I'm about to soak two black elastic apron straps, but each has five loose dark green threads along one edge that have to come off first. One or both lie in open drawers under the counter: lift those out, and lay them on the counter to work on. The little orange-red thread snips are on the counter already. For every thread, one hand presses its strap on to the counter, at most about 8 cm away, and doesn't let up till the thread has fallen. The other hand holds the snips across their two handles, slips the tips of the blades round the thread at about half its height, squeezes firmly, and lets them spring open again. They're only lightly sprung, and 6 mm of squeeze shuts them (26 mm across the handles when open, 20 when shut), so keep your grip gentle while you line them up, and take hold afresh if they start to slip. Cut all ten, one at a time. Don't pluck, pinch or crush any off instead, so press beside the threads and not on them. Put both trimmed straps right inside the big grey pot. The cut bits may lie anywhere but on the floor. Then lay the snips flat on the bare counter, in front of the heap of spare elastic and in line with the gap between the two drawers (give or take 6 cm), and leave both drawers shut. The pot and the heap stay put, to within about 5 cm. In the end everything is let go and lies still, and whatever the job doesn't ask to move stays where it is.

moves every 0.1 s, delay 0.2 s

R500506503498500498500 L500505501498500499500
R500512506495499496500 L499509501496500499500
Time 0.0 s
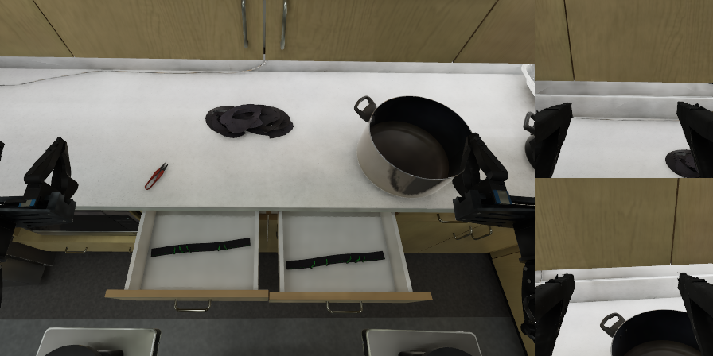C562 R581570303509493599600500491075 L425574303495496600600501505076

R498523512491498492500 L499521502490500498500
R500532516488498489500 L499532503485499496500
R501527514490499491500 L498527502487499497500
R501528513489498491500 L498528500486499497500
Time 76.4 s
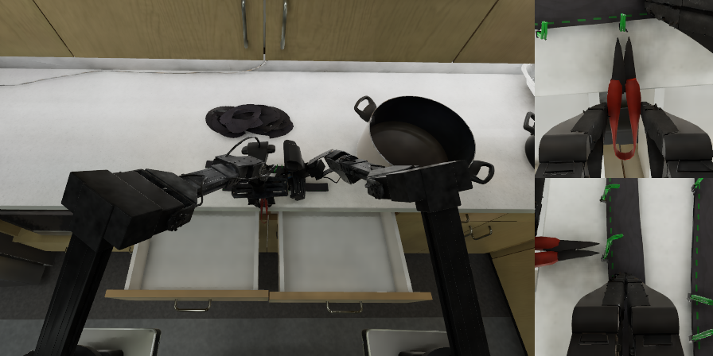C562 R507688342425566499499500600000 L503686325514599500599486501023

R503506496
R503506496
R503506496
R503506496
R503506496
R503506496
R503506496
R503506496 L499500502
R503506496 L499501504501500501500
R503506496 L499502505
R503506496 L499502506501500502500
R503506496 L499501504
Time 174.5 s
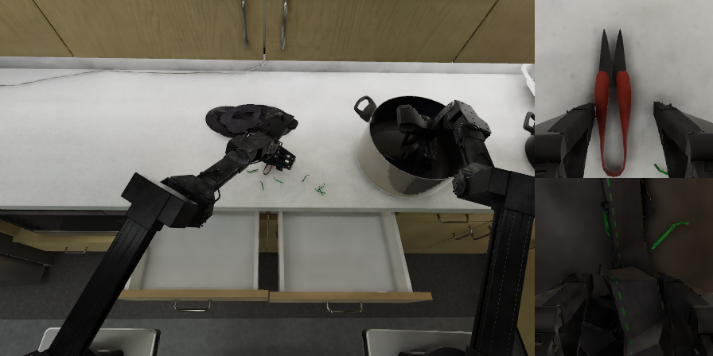C562 R612681366481598505517499599048 L511690364519593531589497454043

L495502502
L495502502
L495503502
L495503502
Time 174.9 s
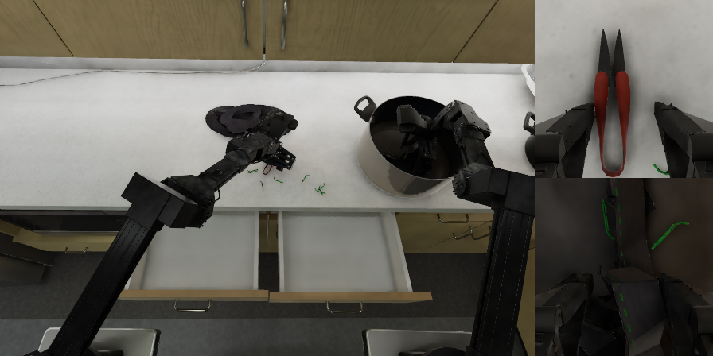C562 R612681366481598505517498599048 L511690364519593531589497454043

L495502502
L495502502
L495502502
L494503501
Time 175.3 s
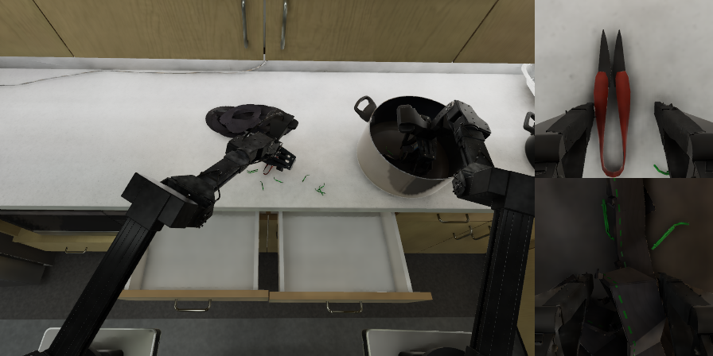C562 R612681366481598505517499599048 L511690364519593531589497454043

L495503502
L494503501
L494502501
L494503501
L494503501
L494503501
L494503501
L494503501
L494502501
L494503501
R500492499500500500514 L494494501
R499485497500501500514 L494485501
R498465491500505500508 L489467495497496501500
R499445488500509499500 L485450491495493501500
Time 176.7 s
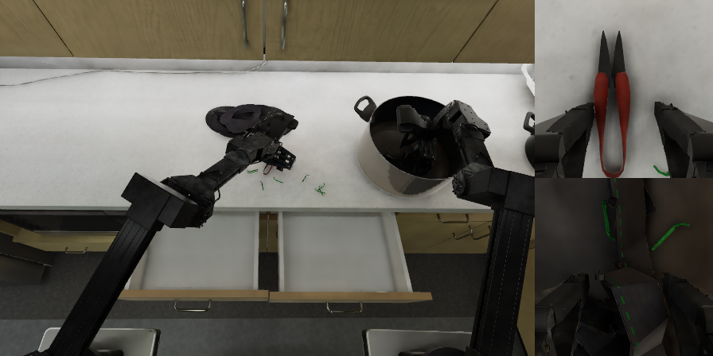C562 R612681365481598503517500599061 L511690364519593532589498454043

R498441487500511498500 L479455486497492500500
R497449486500512498500 L476467483501494499500
R497455484499512498500 L472482478502495499500
R497466488499509499500 L479485485502496499500
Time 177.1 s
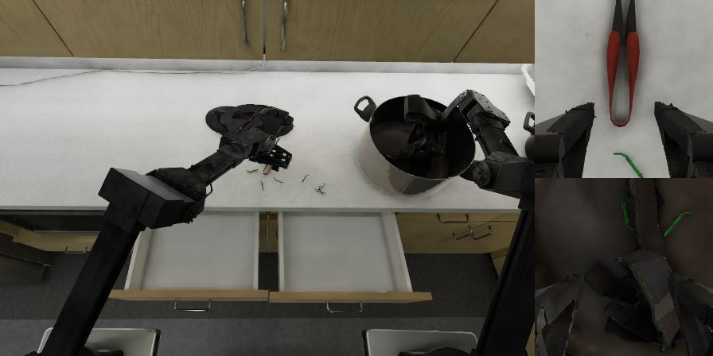C562 R611665360482598504529501596061 L504682356514596526592497460043

R496469487499509499500 L480485484502496499493
R496469483499511500500 L477486481502496498493
R495464481499512500500 L474486477502496498495
R496470486500509499500 L479487485502496498500
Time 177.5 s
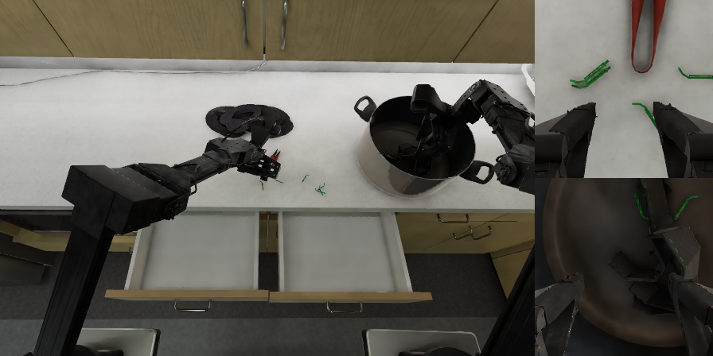C562 R609655356484599504541503591061 L496683347513596526593497463038

R496477482500509499500 L478488484502496498500
R495484475499511500500 L476490479502495498500
R493484471499513500500 L473491475501495498500
R495487477499510500500 L479491482501496499500
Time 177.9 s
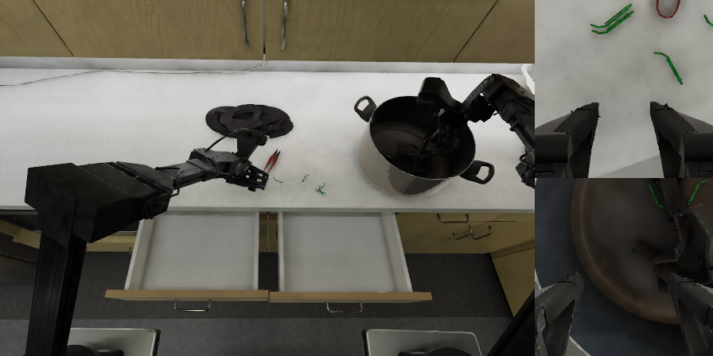C562 R608648349485599504552504585061 L488683339513596526594496467037

R495492476499510501500 L478493481501496499493
R494497470498511501500 L477493478501496499493
R494497465498513501500 L472494473501495499495
R496497473499510501500 L478494481501496499500
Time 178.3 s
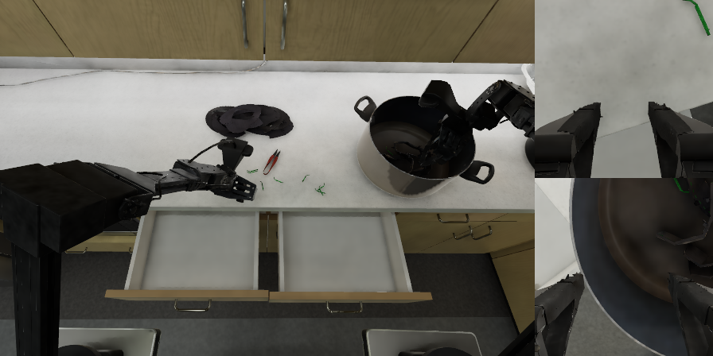C562 R605645341485599504562507578061 L480684330513596526595495471031

R496499473499511501500 L477495481501496498500
R496502467499513502500 L475496476501496499500
R496503463499514502500 L472497471500496499500
R498502471499511502500 L478497479500497499500
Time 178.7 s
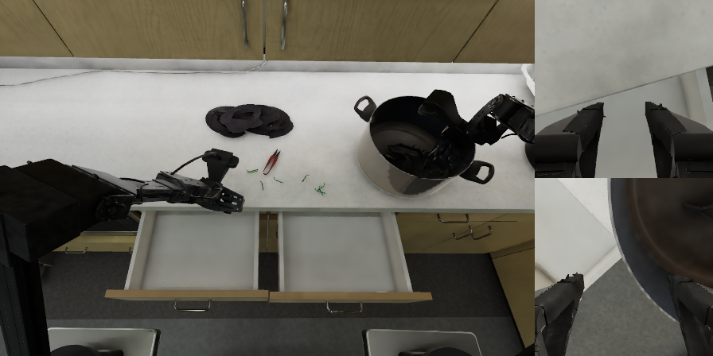C562 R601645331484599504571509569061 L472684322513596527597494475030

R497507471499511501495 L477498478500496499493
R496512467499513501495 L474499474501495499493
R494514463500514501500 L471500469501495500500
R497511470500511501500 L477499477501496500500
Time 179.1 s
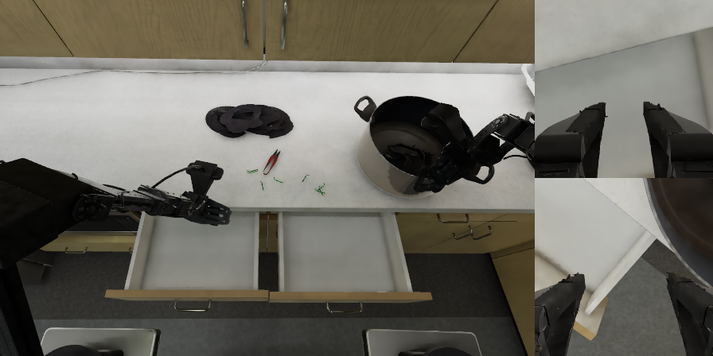C562 R599647321483598506580510559057 L464685313512596527597493478024

R495514473501510502492 L477499476500496500500
R491519472502510503492 L475500472500496501500
R490523470503511504500 L471501468499495501500
R492519475502508503500 L477501475499496501500
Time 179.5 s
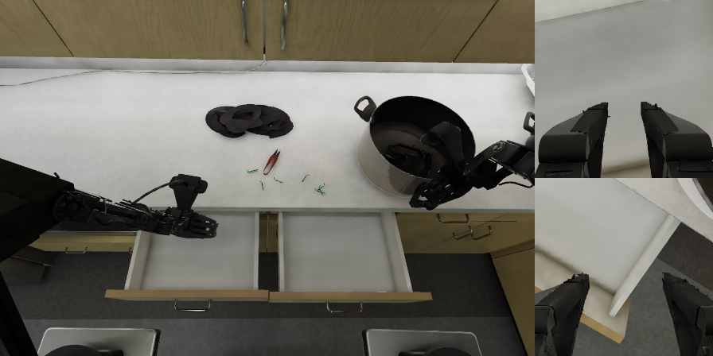C562 R596652313482598510586511550050 L456685305511595528598494482024

R492519477503508504491 L476501474500496501492
R489522476504509505491 L474502470500496501492
R488526473505511505495 L470503466500495502500
R492520478504509504500 L477502473499496502500
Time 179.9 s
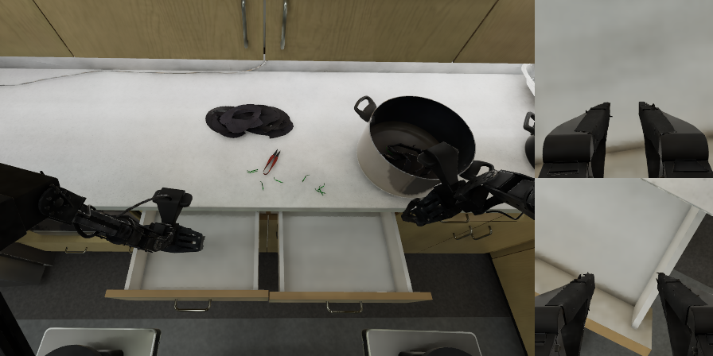C562 R591658306478596517589513543041 L448686296509595529599495487017

R492522475501509503490 L477503470498496502500
R491526470500510503490 L474505465498496502500
R489530465499511503495 L470506460498495502500
R491526469497510503500 L476506466497496502500
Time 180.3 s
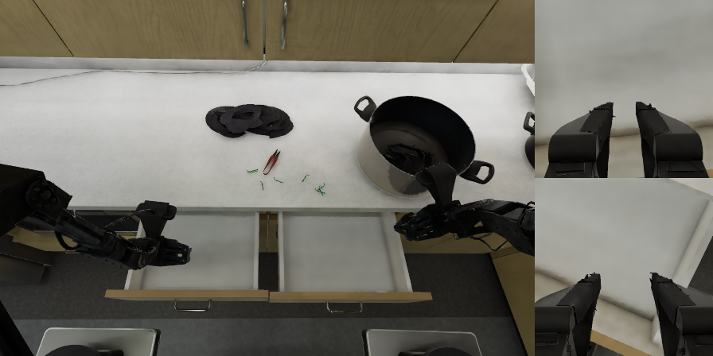C562 R588664301477594526592512537032 L440686289506595531600497491016

R491525467495510503492 L480507464494496502494
R488526461494510504492 L482508457492497502494
R486529455493510504495 L480509451490496502500
R489523463493509504500 L485507460491497502500
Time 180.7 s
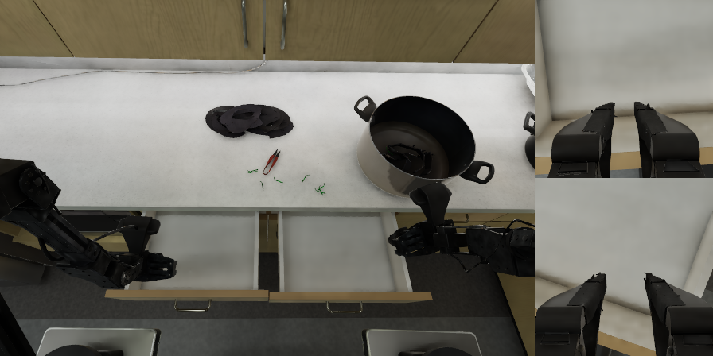C562 R585671293478593529595514529024 L432688280502596529600499496011

R488521462492509504493 L492507461488498501500
R486523457491509504493 L497508459485499500500
R483525451490509504500 L498509454482499499500
R487518461492508503500 L498506462485499499500
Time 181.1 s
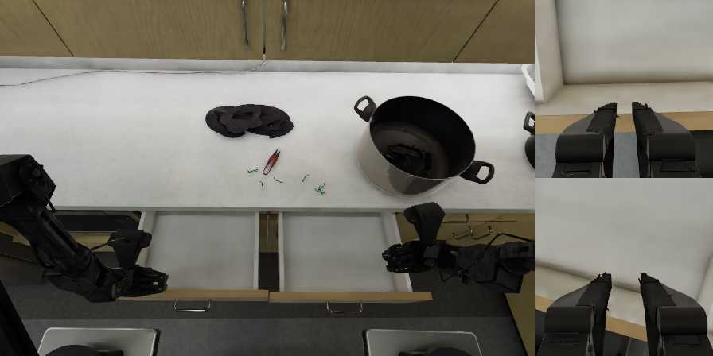C562 R582677284478594527596517521017 L428690271500598520600500498011

R491520461491508501494 L500510461485499499500
R493524457491508498494 L501515457482500499500
R493525453490509497500 L500517457482500499500
R500521457489508495500 L500526469487499499500
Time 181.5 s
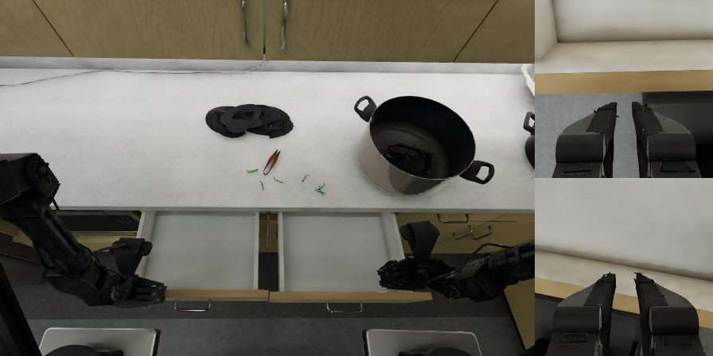C562 R580684275481595524598516513012 L428694261501600505600499498011

R507517461487506493500 L500534480493499500500
R512515463486505491500 L500539486496499500500
R506510469489503494500 L500527487496499500500
R501515466487502497500 L500519489497499500500
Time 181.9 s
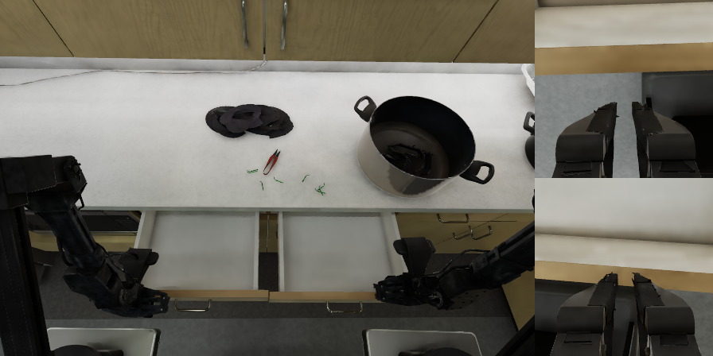C562 R584690267492598516600507504011 L427705256501600496600499498011

R498523460483502499500 L500517490
R497522462483502500500 L500514489
R496524472489501501500 L500507489497499500500
R496525481494500501500 L500502488497499500500
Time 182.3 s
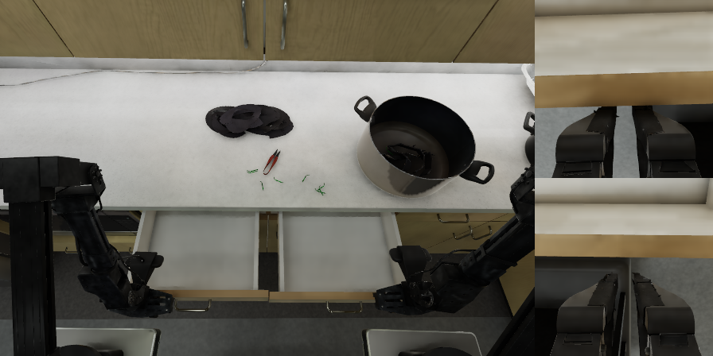C562 R585697259497600502600503500011 L427712256501600496600499498011

R496524486497500501500 L500499488497499500500
R495520486497500501500 L500499488497500500500
R495515487497500501500 L500499488497499500500
R494511486497499501500 L500499488497500500500
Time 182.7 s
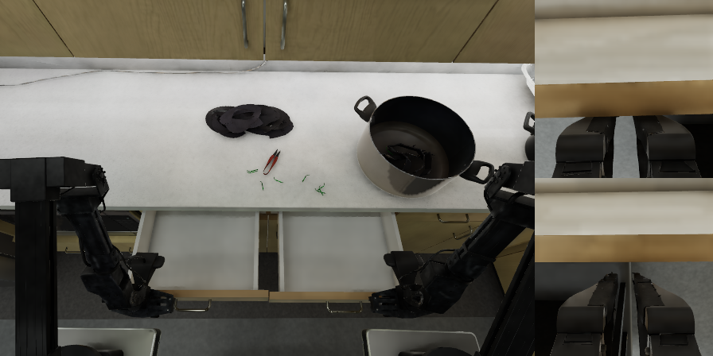C562 R586705258497600500600503499011 L427713256501600497600499498011

R495509486497499501500 L500499491
R494508486497499502500 L500498493
R494507486496499502500 L500498493
R495507486496499502500 L500498495
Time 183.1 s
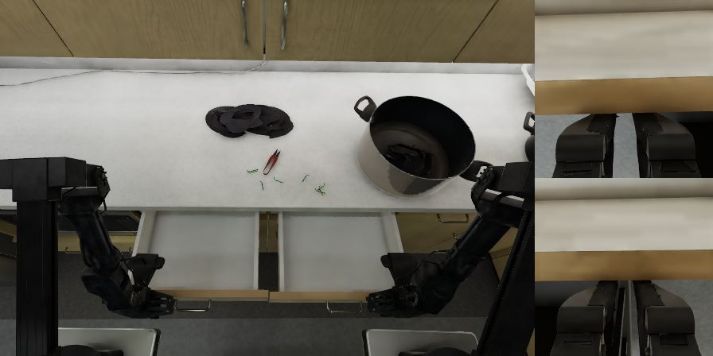C562 R586709258498600501600502499011 L427713255501600496600499498011

R495507487497499501500 L500499497
R495506487497499501500 L500499498
R495503489
R495501490
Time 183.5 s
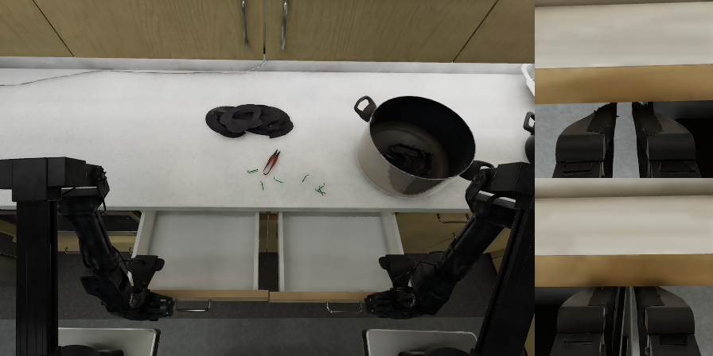C562 R585712257497600500600503499011 L427713254501600494600499498011

R495500490
R495500490
R495500490
R496499490
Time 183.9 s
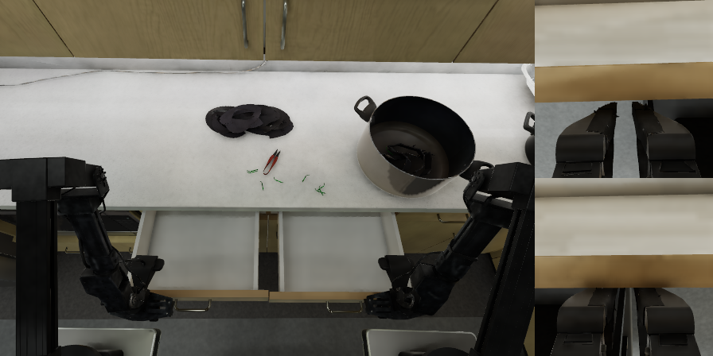C562 R585712256497600499600503499011 L427713253501600494600499498011

R497499492
R498499493
R499498494
R499498495
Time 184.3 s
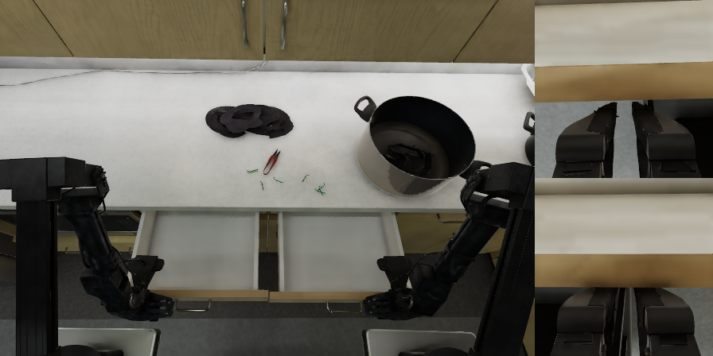C562 R585712256497600499600503500011 L427713253501600494600499498011

R499499496
R500499498
hold
hold
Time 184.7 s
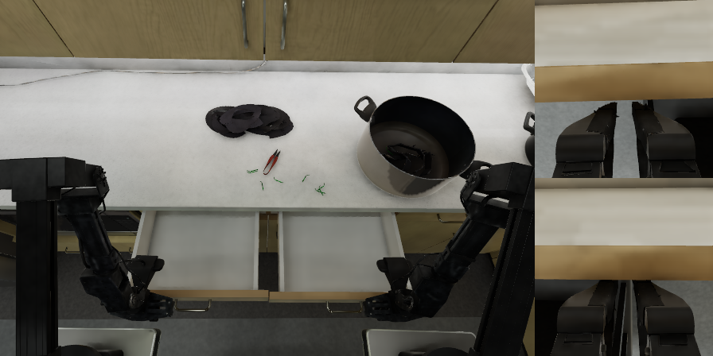C562 R584712255497600498600503500011 L427713253501600494600499498011

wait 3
R500500508504501499500 L500501508503499500500
R500500516507501497500 L500501516507499500500
R500500527513500495500 L500501528513500501500
R498499535516500494500 L500500537517500501500
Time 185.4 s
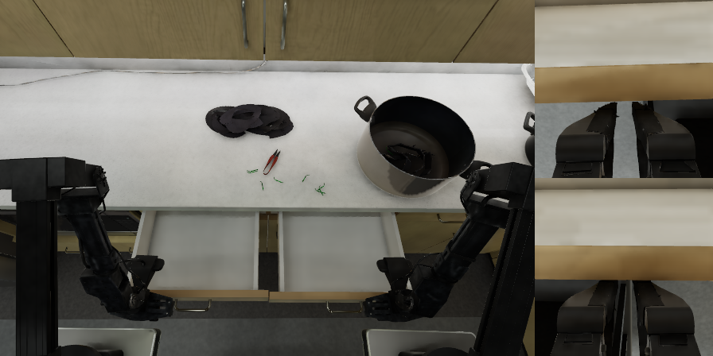C562 R585712257498600501600502499011 L427713255501600497600499498011

R499500547521499495500 L500500544520500501500
R499500556523498496500 L500501554524501501500
R499501548519499497500 L501501548520501501500
R499501550519499498500 L501501550520501501500
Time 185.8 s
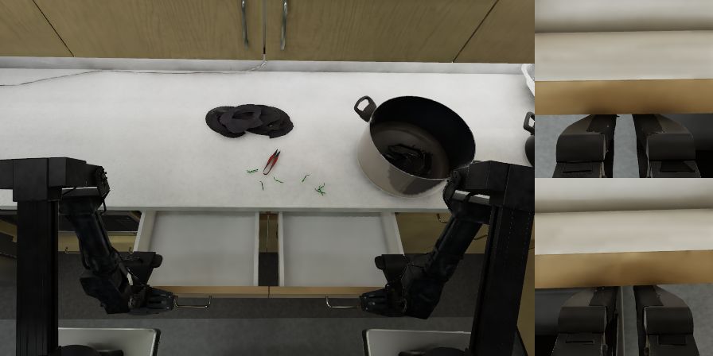C562 R584712265504599517600496500011 L427712263500599513600500499011

R499502555521499498500 L501501553521501501500
R499502552520499498500 L501501551521501501500
R499502556519499499500 L501502555520501501500
R499503557517499500500 L502503558519501500500
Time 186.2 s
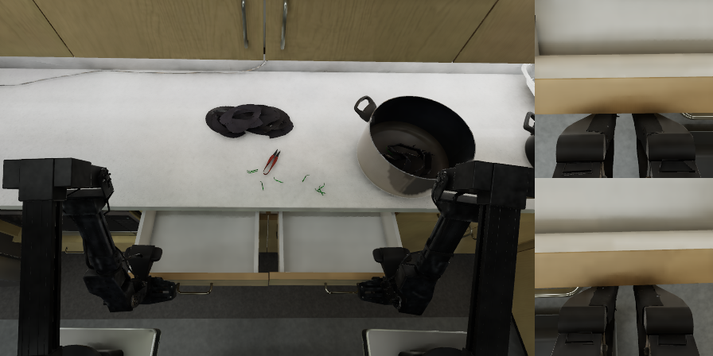C562 R585712277506594534600493500011 L427713275499595531600501499011

R499503560517499501500 L502503561518501500500
R499501550514499501500 L501501549515501500500
R499501551514500501500 L502501550514501500500
R498502552514500502500 L501503553514501500500
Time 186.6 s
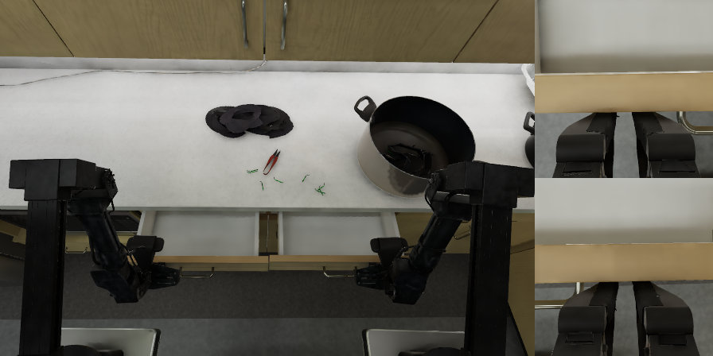C562 R585714289506589545600494500011 L427714288499589545600502499011

R498503557514500502500 L502504558514501499500
R499500550512499501500 L502501551513500499500
R498500550512499502500 L502500551513501500500
R498501551513500502500 L502501553513501500500
